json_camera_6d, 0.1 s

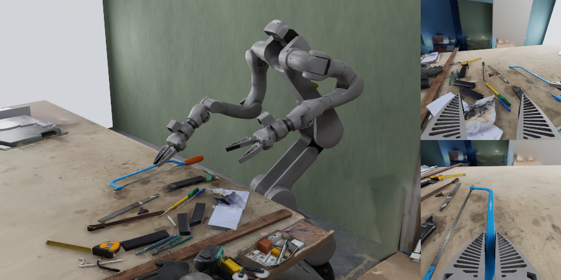R -245 108 2009, -59 72 -37, -70 -23 68, 19. L 98 59 1739, -86 48 -18, -36 -32 88, 119. Camera 835, 0 -94 -34
{"right": {"position": [-0.245, 0.108, 2.009], "rotation": [-0.403, -0.655, -0.639, -0.700, -0.229, 0.676], "gripper": 0.019}, "left": {"position": [0.098, 0.059, 1.739], "rotation": [-0.360, -0.820, -0.445, -0.359, -0.318, 0.878], "gripper": 0.119}}

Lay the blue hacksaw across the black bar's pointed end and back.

{"right": {"position": [-0.250, 0.112, 2.018], "rotation": [-0.402, -0.654, -0.641, -0.699, -0.232, 0.676], "gripper": 0.000}, "left": {"position": [0.098, 0.059, 1.739], "rotation": [-0.360, -0.820, -0.445, -0.359, -0.318, 0.878], "gripper": 0.119}}
